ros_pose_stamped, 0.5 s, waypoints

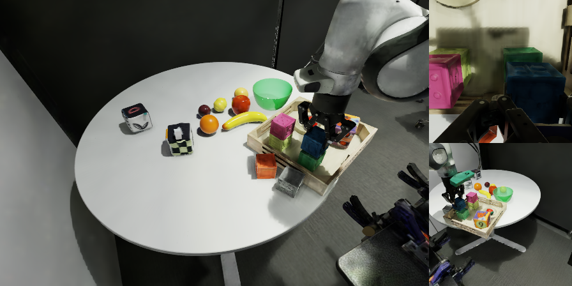R 437 128 113, -1 -1 -100, -97 -24 1, 48. Camera 163 535 554, 65 -26 -71, -44 -90 -8
pose: {position: {x: 0.4368, y: 0.1283, z: 0.1128}, orientation: {x: 0.789, y: -0.615, z: 0.000, w: 0.008}}
gripper: {position: 0.0480}

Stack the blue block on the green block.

pose: {position: {x: 0.4414, y: 0.1227, z: 0.1020}, orientation: {x: 0.796, y: -0.605, z: 0.000, w: 0.002}}
gripper: {position: 0.0079}
